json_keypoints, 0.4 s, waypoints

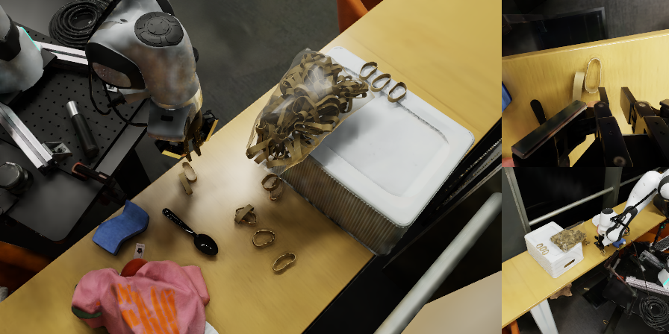R 500 16 78, 6 -3 -100, 43 90 0, 20. Camera 821 -320 900, -21 40 -89, 87 49 1
{"arm": {"points": [492.2, 19.0, 197.4, 491.2, -2.3, 77.7, 508.1, 33.4, 77.7]}}

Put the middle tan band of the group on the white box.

{"arm": {"points": [494.4, 14.0, 135.2, 492.8, -7.9, 15.6, 510.9, 26.7, 15.4]}}
